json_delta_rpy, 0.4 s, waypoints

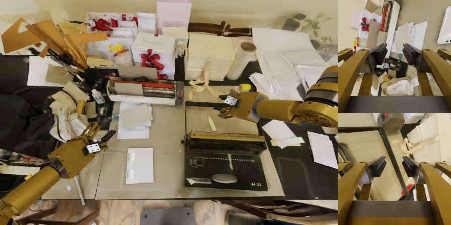R 637 -224 165, 58 11 -81, 76 -43 48, 43. L 543 243 151, 76 -30 -57, -63 -17 -76, 40. Camera 306 34 703, 47 -5 -88, -4 -100 4

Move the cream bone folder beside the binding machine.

{"right": {"position": {"x": -5.1, "y": -4.5, "z": -75.1}, "rotation": {"roll": 12.1, "pitch": 13.2, "yaw": -24.8}, "grip": 0.49}, "left": {"position": {"x": 0.0, "y": -3.3, "z": 0.7}, "rotation": {"roll": 0.3, "pitch": -0.1, "yaw": 0.4}, "grip": 0.45}}
